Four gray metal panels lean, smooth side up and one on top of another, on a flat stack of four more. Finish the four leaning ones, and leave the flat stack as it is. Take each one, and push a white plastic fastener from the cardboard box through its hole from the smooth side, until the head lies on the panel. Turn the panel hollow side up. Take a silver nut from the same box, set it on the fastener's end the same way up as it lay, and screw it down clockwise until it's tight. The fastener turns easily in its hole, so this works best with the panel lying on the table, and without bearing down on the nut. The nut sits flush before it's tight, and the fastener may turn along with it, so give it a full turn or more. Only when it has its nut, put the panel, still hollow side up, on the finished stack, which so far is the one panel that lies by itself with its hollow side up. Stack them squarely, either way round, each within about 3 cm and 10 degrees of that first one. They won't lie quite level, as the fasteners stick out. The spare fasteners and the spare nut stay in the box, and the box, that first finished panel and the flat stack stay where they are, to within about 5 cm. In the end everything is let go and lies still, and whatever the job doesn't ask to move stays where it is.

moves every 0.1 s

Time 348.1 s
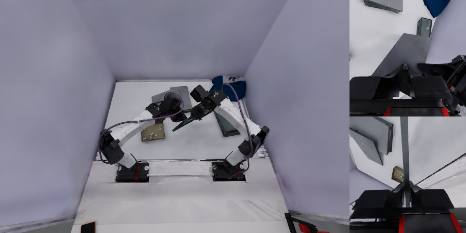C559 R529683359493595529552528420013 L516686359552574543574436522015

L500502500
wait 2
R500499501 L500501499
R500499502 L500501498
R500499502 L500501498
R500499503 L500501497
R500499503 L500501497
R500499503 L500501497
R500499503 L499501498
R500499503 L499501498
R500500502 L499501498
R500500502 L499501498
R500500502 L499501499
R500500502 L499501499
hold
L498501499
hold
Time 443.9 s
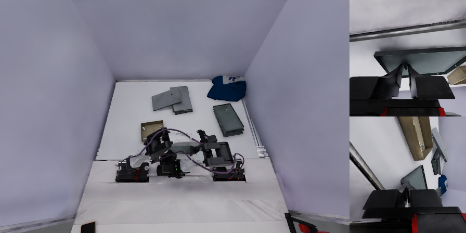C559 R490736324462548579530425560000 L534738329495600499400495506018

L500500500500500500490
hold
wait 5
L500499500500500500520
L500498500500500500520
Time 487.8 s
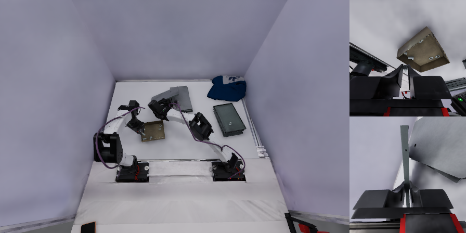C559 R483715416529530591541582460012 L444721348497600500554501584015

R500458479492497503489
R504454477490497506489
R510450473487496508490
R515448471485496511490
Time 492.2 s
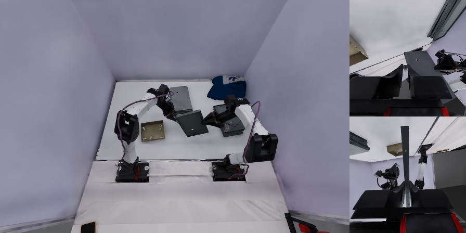C559 R542686349425565488504487401012 L506702365561579488578445530015

R494490503497503509490 L529482503506511487490
R495490504499503507490 L527482502506510487490
R496493503499502505490 L528482503506510488490
R497496503500501504490 L527484502506510488490
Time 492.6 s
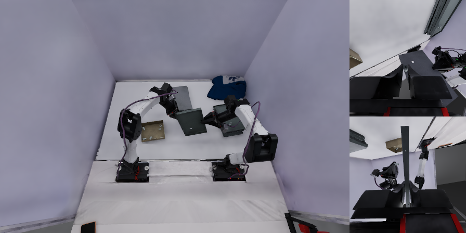C559 R540684350421560489503485401012 L511700366565575485576440525015

R498497501 L524485502505509489490
L521485501505508490490
L521484502505508490490
L521484501505508490490
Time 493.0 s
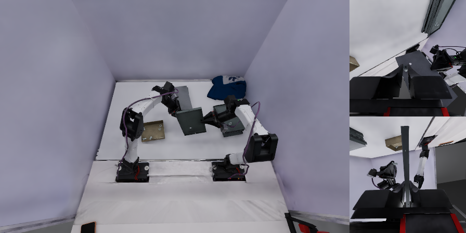C559 R540683350420559489503485401012 L514699367567572484574436521015

L521485500505508490490
L517487498504507492490
L514488497504506493490
L512488497504505493490
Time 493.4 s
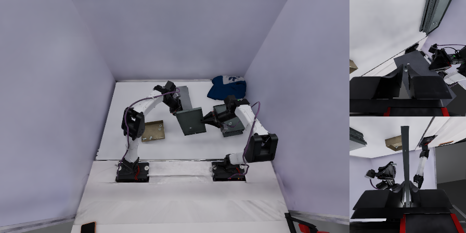C559 R540683350420559489503485401012 L516698368569571483573434519015

L511488497503505494490
L511489497503505494490
L510489497503505494490
L509491497503504495490
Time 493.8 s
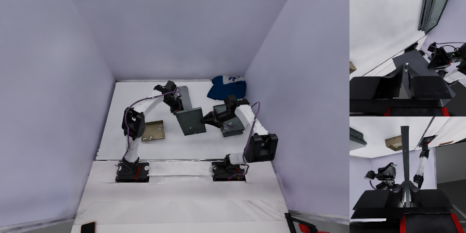C559 R540683350420559489503485401012 L518697367570569482571432517015

L506494498502503496490
L503496501502501498490
L502497503
L501499503
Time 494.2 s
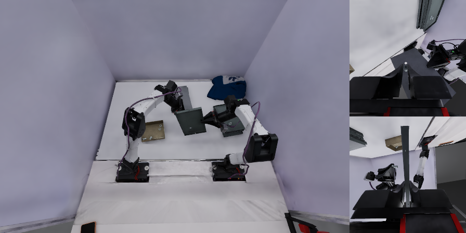C559 R540683350420559489503485401012 L519696367571567481570430514015

L500500502
hold
hold
hold
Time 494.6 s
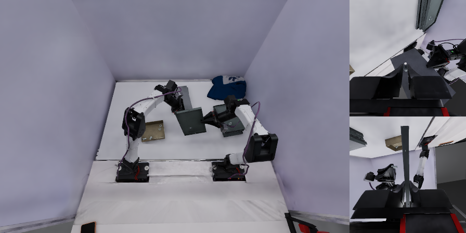C559 R540683350420559489503485401012 L519696367572567482570429514015

hold
R501501500 L505506497
L510512494
R501501502 L515518492
R501501503 L517522489
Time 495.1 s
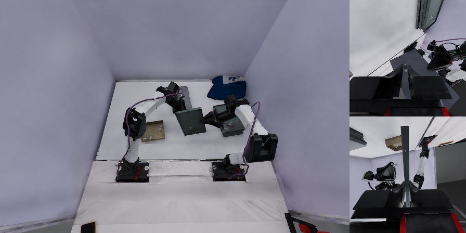C559 R540683350420559489503485401012 L522698365572567481569429512015

R500502504 L516520491500498501490
R500502506 L514519495501497501490
R501502506 L511516498501497502490
R500502507 L509511500501497502490
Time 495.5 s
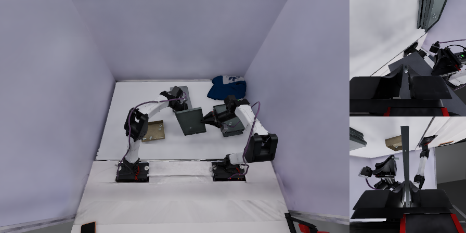C559 R540683350420559489503485401012 L527703363572566480569428511015

R500502508 L508510500501497502490
R500502508 L506512499500497503490
R501502508 L504514498499497503490
R501501509 L500511499499497503490
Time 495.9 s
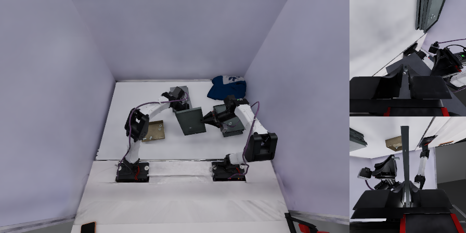C559 R540684351420559489503485401012 L529703362573566481568427510015

R501500511 L497509500499497503490
R500500512 L494506501499497504490
R501499513 L493504501499497504490
R501499511 L493504501499497504490
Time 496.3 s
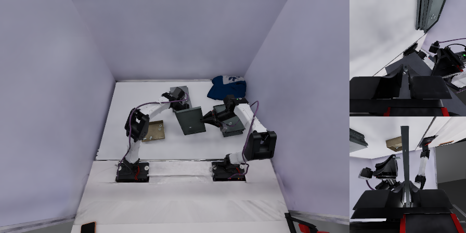C559 R540685352420559488503484401012 L529704362573566481568427510015

R501498510 L493503501499497504490
R501498509 L493503501499497503490
R501498508 L493503501499497503490
R501498508 L493503500499497503490
R501498508 L493503500499497503490
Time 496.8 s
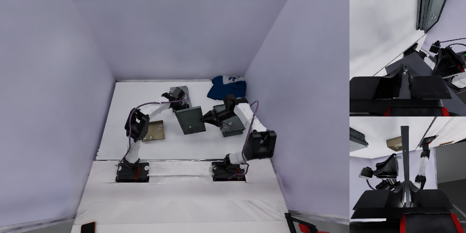C559 R540684353420559489503485401012 L529705362573566481568428510015

R501499507 L494503500499497503490
R501500504 L495499501499497502490
L497496501
L498495500
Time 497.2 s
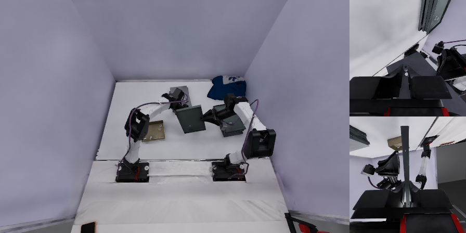C559 R540684354420559489503485401012 L528706362571568482570429512015

L499496499
L499498499
hold
hold
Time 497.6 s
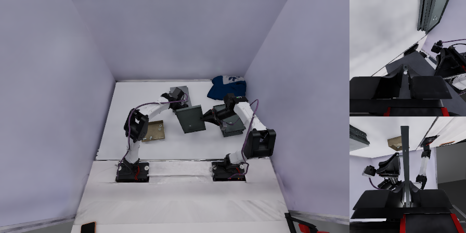C559 R540684354420559489503486401012 L528705362572568482570429512015

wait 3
L499500500
L498500500
L496499501
L495498501
L496498501
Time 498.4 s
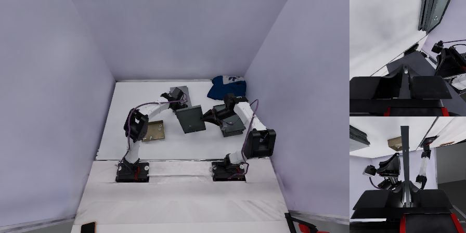C559 R540684354420559489503486401012 L527705362571568482570430514015

L498498500
L500497499
L500497499
L500497499
L500497499
L500497499
L500498499
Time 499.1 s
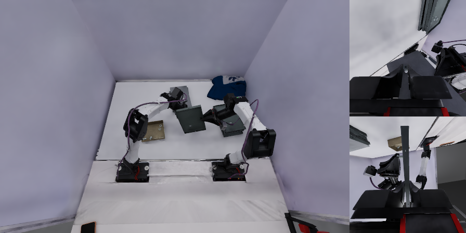C559 R540684354420559489503486401012 L527704362571568482570430514015

hold
hold
hold
R500500502
